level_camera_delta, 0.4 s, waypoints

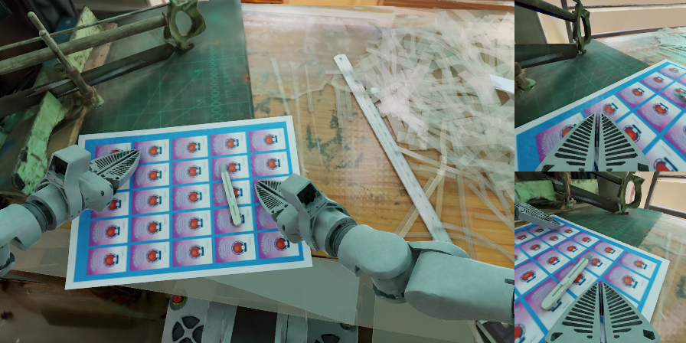R -23 781 291, -55 60 58, 73 0 68, 3. L -299 781 367, 39 59 70, 87 1 -49, 3. Camera 802, -4 92 39, 100 4 0

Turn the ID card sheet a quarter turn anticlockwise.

R506502516499501500501 L501501504500500500501
